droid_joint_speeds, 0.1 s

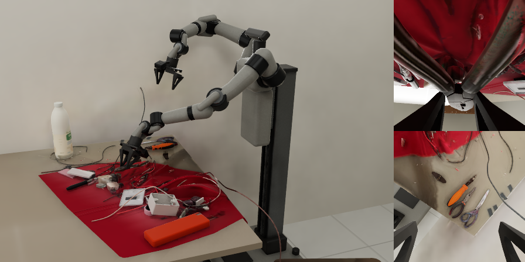R joints -106 53 -82 -104 106 68 11, 401 -151 360, 31 3 -95, 60 -78 17, 89. L joints -46 -6 -41 -42 -95 -8 -62, 658 70 68, 51 35 -78, -59 81 -3, 30. Camera 919 1698 820, -32 -88 -34, -94 34 0

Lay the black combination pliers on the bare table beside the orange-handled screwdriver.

[0.00, 0.00, 0.00, 0.00, 0.00, 0.00, 0.00, 0.01, 0.00, 0.67, -0.73, -1.15, 0.87, 0.09, -0.37, 1.00]
